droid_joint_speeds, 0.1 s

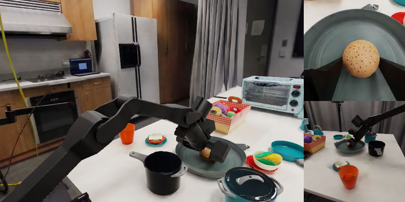R joints 1 147 125 -28 0 0, 643 13 33, 63 1 -78, 2 -100 0, 62. Camera 128 -326 403, 59 76 -27, 78 -63 -4

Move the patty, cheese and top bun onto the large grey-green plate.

[-0.01, 0.07, 0.06, 0.00, 0.00, 0.00, 0.75]
